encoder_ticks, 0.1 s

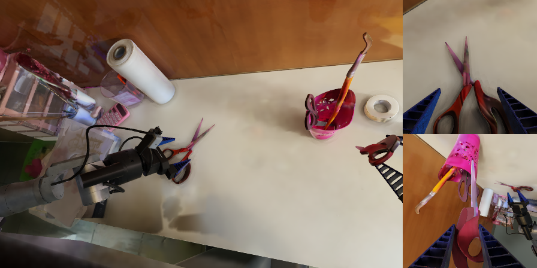R joints 30 -45 -36 -107 -125 70 -7, 273 -345 251, 63 64 -43, -77 58 -27, 41. L joints -19 68 -59 -122 14 29 53, 310 140 45, 48 -49 -73, -71 -70 0, 95. Camera 155 -209 703, 28 38 -88, 12 -93 -36
2387,1540,1636,834,630,2848,1964,41,1834,2821,1382,661,2208,2382,2646,95

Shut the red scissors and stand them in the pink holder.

2378,1523,1635,838,623,2831,2012,0,1835,2820,1382,663,2210,2380,2643,96
